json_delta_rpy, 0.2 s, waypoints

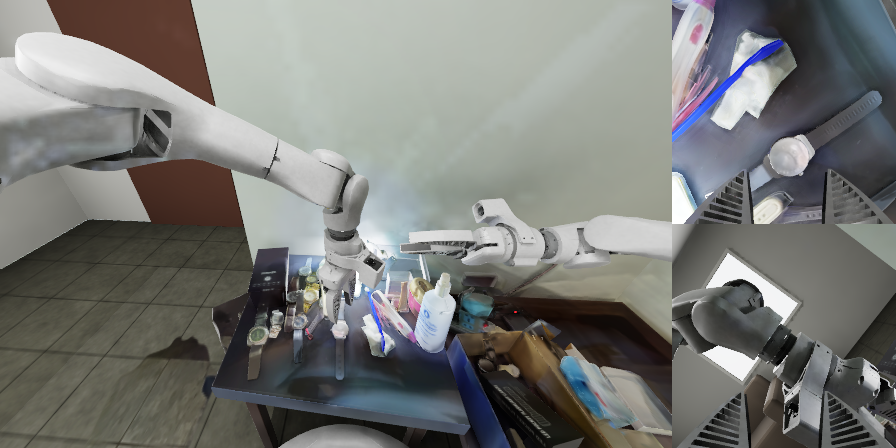R 438 -126 320, 0 100 0, 58 0 -82, 58. L 459 11 93, 1 -1 -100, -82 58 -1, 58. Base. Camera 43 26 618, 84 0 -54, 0 -100 0

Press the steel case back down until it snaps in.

{"right": {"position": {"x": 0.1, "y": 0.1, "z": 0.2}, "grip": 0.49}, "left": {"position": {"x": -0.8, "y": 1.2, "z": 0.0}, "rotation": {"roll": 0.0, "pitch": 0.1, "yaw": 0.1}, "grip": 0.50}}
